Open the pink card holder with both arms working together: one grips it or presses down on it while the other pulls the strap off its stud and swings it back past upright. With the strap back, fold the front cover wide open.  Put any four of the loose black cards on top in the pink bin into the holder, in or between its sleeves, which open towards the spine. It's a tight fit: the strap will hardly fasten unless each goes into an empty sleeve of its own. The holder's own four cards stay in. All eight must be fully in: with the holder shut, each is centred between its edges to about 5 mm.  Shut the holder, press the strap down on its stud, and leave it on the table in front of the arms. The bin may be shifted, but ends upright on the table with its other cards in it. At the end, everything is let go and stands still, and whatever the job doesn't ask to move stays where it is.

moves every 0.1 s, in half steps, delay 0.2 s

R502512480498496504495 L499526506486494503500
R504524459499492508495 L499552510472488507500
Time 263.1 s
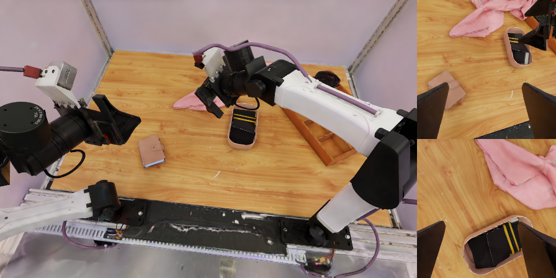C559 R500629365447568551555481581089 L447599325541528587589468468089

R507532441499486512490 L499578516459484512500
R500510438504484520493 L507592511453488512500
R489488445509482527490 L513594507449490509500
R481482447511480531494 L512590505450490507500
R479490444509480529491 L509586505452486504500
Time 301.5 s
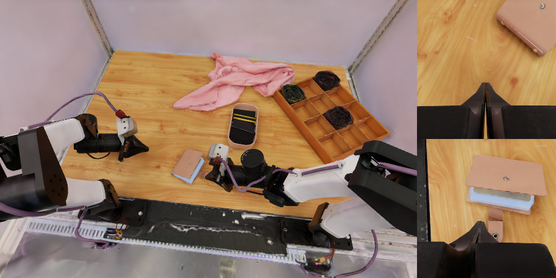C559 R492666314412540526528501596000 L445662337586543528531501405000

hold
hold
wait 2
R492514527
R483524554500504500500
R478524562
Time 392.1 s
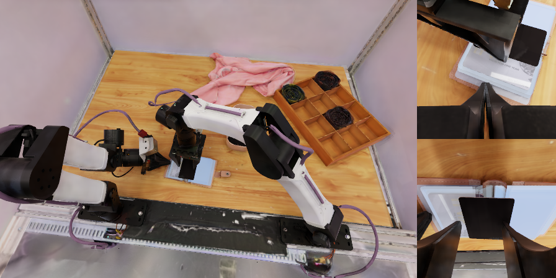C559 R478675328499600499598500481050 L462674330593532519519502402000

R508504497 L491520493493496509500
R506504497 L491520493493496509500
R508504497 L491520493493496509500
R506504497 L491520493493496509500
R506504497 L491520493493496509500
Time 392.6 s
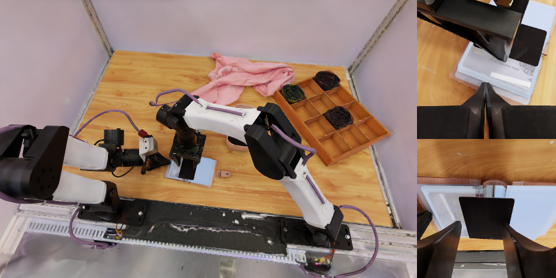C559 R478675328499600499598501481050 L462674330593532519519502402000

R506504497 L491520493493496509500
R504502500 L491520493493496509500
R500502502 L491520493493496509500
R498502504 L491520493493496509500
R494502505 L491520493493496509500
R492502505 L491520493493496509500
R491500507 L491520493493496509500
R491500507 L491520493493496509500
R491500507 L491520493493496509500
R491500507 L491520493493496509500
R491500509 L491520493493496509500
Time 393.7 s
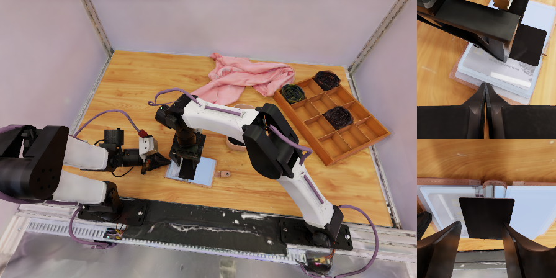C559 R478676328500600498598499481050 L462674330593532519519502402000

R491500509 L491520493493496509500
R491500509 L491520493493496509500
R491500507 L491520493493496509500
R491500507 L491520493493496509500
R491500509 L491520493493496509500
R491498509 L491520493493496509500
R491498509 L491520493493496509500
R489498507 L491520493493496509500
R489498509 L491520493493496509500
R489498509 L491520493493496509500
R491498509 L491520493493496509500
R491498509 L491520493493496509500
R489498509 L491520493493496509500
R491498509 L491520493493496509500
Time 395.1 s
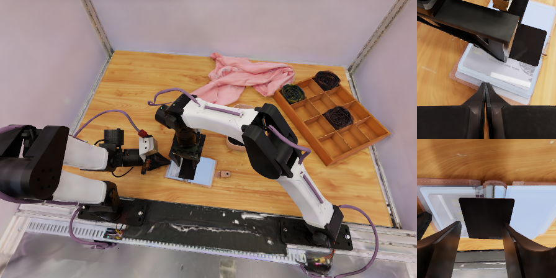C559 R478676328501600498598499481050 L462674330593532519519502402000

R489498507 L491520493493496509500
R489498509 L491520493493496509500
R489498509502498504494 L491520493493494509500
R491498509502498504494 L491520493493496509500
R489498509502498504495 L491520493493496509500
R491494507 L489520493493494509500
R491494507 L491520493493494509500
R494494505 L491520493493496509500
R496494502502500502494 L491520493493496509500
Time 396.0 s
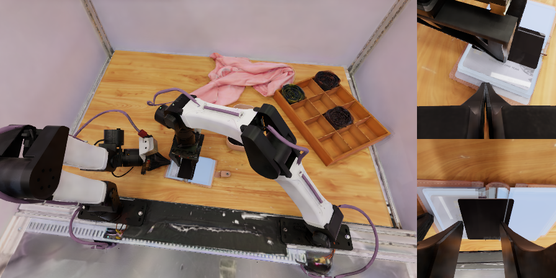C559 R477676329500600498598499482045 L462674330593532519519502402000

R500494502502500502494 L489520493493494509500
R502494500502500500495 L491520493491496509500
R506492499 L491520493491496509500
R508492495 L491520493493496509500
R508492497 L491518495493496509500
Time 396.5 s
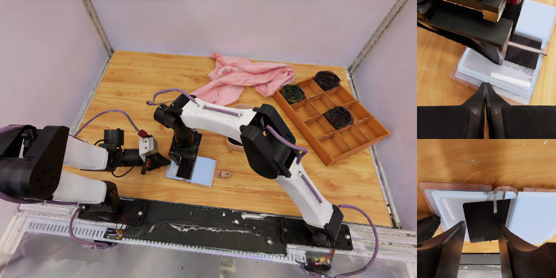C559 R475676330498600499598501482039 L462674330593532519519502402000

R508492497 L491518495493496509500
R508492497 L491518495493496509500
R506494499 L491518495493494509500
R504492500 L491518495493496509500
R504492500 L491518495493494509500
R504492498 L489520493493494509500
R504494498 L489518495493494509500
R502494498 L489520493493494509500
R500494500 L491520493493496509500
R500494500 L491520493493496509500
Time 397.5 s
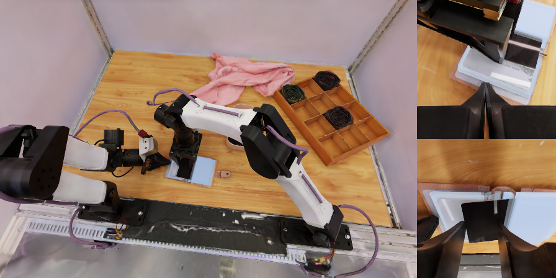C559 R476676330499600500598501482039 L462674330593532519519502402000

R498494500 L491520493491496509500
R498494500 L491520493491496509500
L491520493493496509500
L491518495493496509500
L491518495493494509500
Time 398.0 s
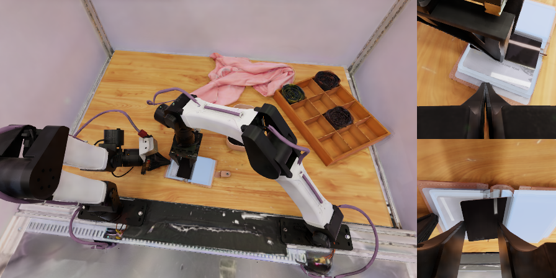C559 R476676330499600500598501482039 L462674330593532519519502402000

L491518495493496509500
R494496499498500496500 L489518495493494509500
R490492499497500492500 L489520493493494509500
R484492499497500490483 L491518495493496509500
R482510502497500488483 L491518493493496509500
R493536491494500482488 L491520493493496509500
R497546484492500481486 L491518495493496509500
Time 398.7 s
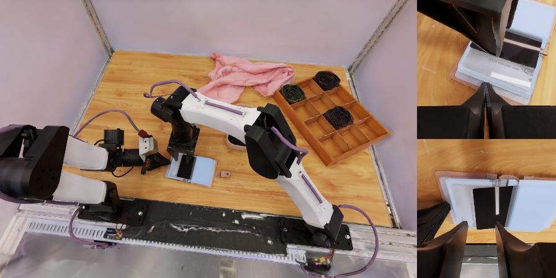C559 R473669332497600502598503482022 L462674330593532519519502402000

R495542486492502481488 L491518495493496509500
R491534491495502484491 L491518495493496509500
R495532492495504488500 L491518495493494509500
R505534489495502488500 L491518495493494509500
R507534489495502488500 L489518495493494509500
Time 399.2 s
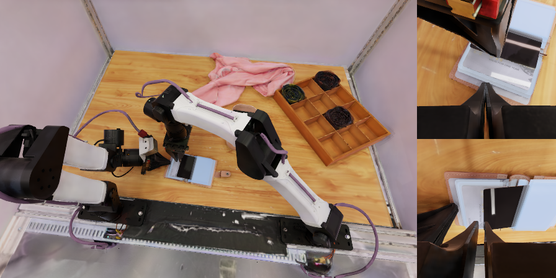C559 R471670332502600500598498483009 L462674330593532519519502402000

R503534492495502490500 L489520493493494509500
R499534492497502492500 L489520493493494509500
R499532494497502494500 L491520493493496509500
R499522494 L491520493491496509500
R498510498 L491520493491496509500
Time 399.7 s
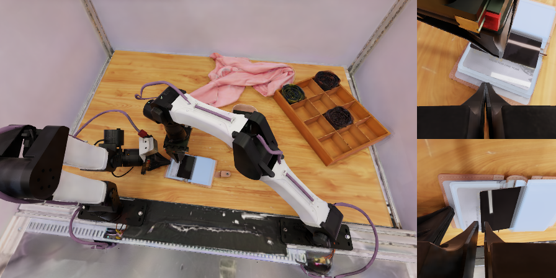C559 R472673331506600498598493482009 L462674330593532519519502402000

R500504502 L491520493493496509500
R500504502 L491518495493496509500
L491518495493496509500
L491518495493496509500
L491518495493494509500
L491518495493494509500
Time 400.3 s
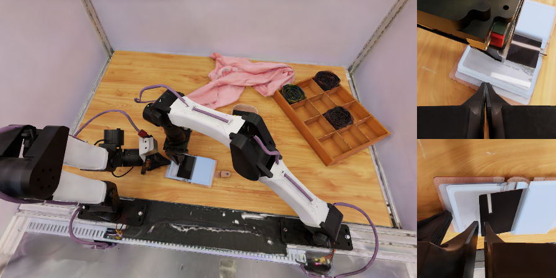C559 R472674330507600498598493482009 L462674330593532519519502402000

L489518495493494509500
L489520493493494509500
L489520493493494509500
L491520493493496509500
L491520493491496509500
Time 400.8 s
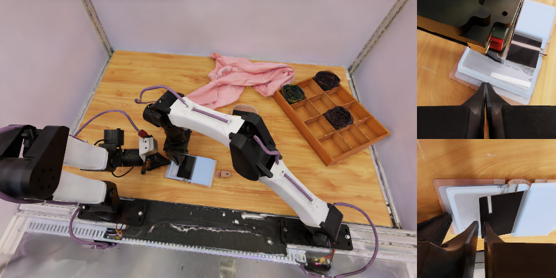C559 R472675330507600498598493482009 L462674330593532519519502402000

R498500502500500502500 L491520493491496509500
R498504502501500506500 L491520493493496509500
R496506502 L491518495493496509500
R496500502 L491518495493496509500
R494500501 L491518495493496509500
R496502498 L491518495493494509500
L491518495493496509500
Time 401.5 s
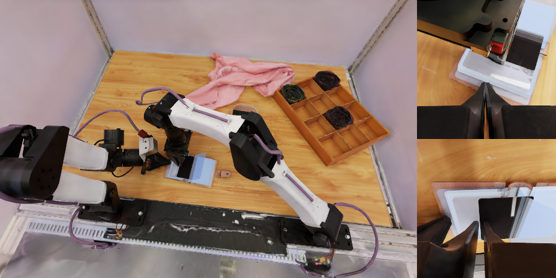C559 R472676330506600498598494482008 L462674330593532519519502402000

L491518495493496509500
L489520493493494509500
L489518495493494509500
L491518495493496509500
L491518493493496509500
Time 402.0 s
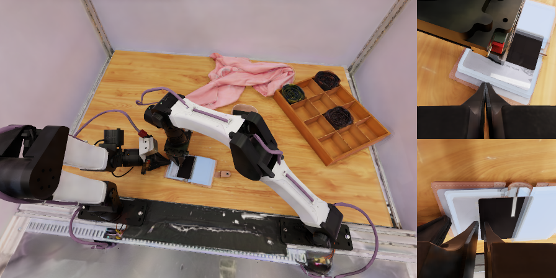C559 R472676330506600498598494482008 L462674330593532519519502402000

L491518495493496509500
L491518495493494509500
R494500501 L491518495493496509500
R490502503 L491518495493496509500
R488502503 L489520493493494509500
R484502503 L491518495493494509500
R484502503 L491518495493496509500
R488502501 L491520493493496509500
R492502499 L489520493493494509500
R494502499 L489518495493494509500
R494502499 L491518493493496509500
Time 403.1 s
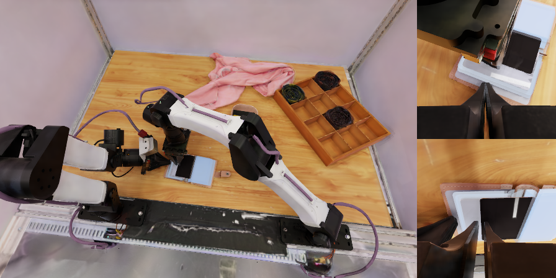C559 R470676331505600499598495482008 L462674330593532519519502402000

R494502499 L491520493493496509500
R494502497 L491518493493496509500
R494502497 L491518495493496509500
R496502496 L491518495493496509500
R496502496 L491518495493496509500
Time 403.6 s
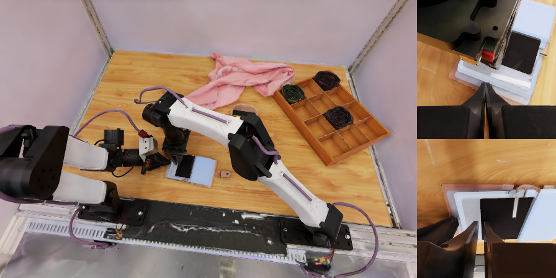C559 R470676331505600499598495482008 L462674330593532519519502402000

R498502496 L491518495493496509500
R498502496 L491518495493496509500
R498502498 L491518495493496509500
L491518495493494509500
L491518495493494509500
R500502496 L489518495493494509500
R501502494 L489520493493494509500
R501502492 L489520493493494509500
R503502488 L491520493493496509500
R503502488 L491520493491496509500
R503502488 L491520493493496509500
R503502488 L491518493493496509500
R503502488 L491518495493496509500
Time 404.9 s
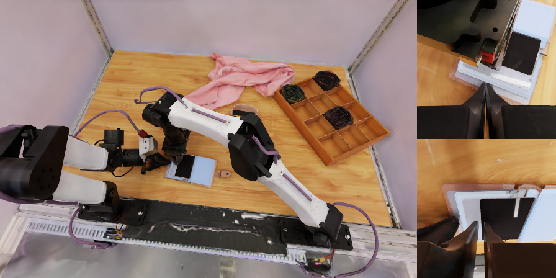C559 R470676331505600499598495481008 L462674330593532519519502402000

R503502488 L491518495493496509500
R503502488 L491518495493496509500
R503502488 L491518495493496509500
R503502488 L491518495493496509500
R503502490 L491518495493496509500
R503498490 L491518495493496509500
R503496490 L491518495493494509500
R501494490 L489518495493494509500
R501492490 L489518495493494509500
R501490490 L489520493493494509500
R499490492 L491518493493496509500
R497488492 L491518493493496509500
R497490492 L491520493493496509500
R497488492 L491518495493496509500
R502492496 L491518495493496509500
R504492498 L491518495493496509500
R500500500 L491518495493496509500
L491518495493496509500
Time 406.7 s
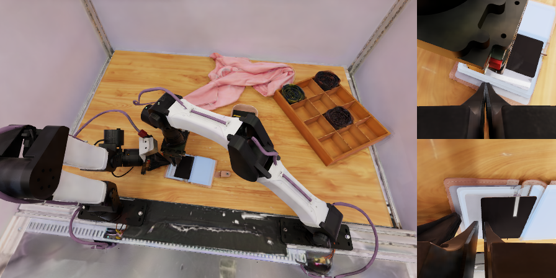C559 R469676330504600498598496482008 L462674330593532519519502402000

L491518495493496509500
L491518495493494509500
L491518495493494509500
L489518495493494509500
L489520493493494509500
